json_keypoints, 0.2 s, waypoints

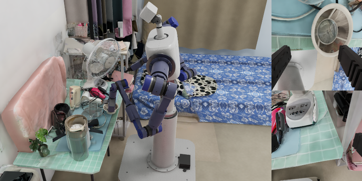R 323 -425 162, 83 6 -56, -9 -97 -23, 82. L 362 24 117, 20 -42 -88, 11 -89 45, 51. Base. Camera -68 1635 1388, 13 -82 -56, -99 -15 0
{"right": {"points": [223.4, -431.6, 229.0, 327.3, -375.4, 173.8, 318.2, -474.2, 150.3]}, "left": {"points": [337.7, 74.6, 223.1, 365.8, -7.2, 132.7, 357.9, 55.5, 101.1]}, "base": [0.0, 0.0, 0.000]}

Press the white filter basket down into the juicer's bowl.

{"right": {"points": [223.3, -431.8, 229.0, 327.3, -375.6, 173.8, 318.1, -474.4, 150.2]}, "left": {"points": [341.2, 69.9, 213.2, 369.3, -11.8, 122.8, 361.1, 50.5, 91.3]}, "base": [0.0, 0.0, 0.001]}
